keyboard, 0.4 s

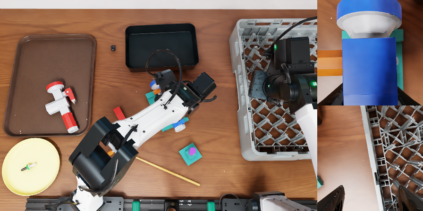R 277 661 290, 4 91 42, 98 4 -17, 53. L 23 811 306, -22 88 42, 91 4 40, 37. Camera 898, 0 94 34, 100 0 0

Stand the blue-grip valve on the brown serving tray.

L> a6 f16 s3 k2 j2 x37
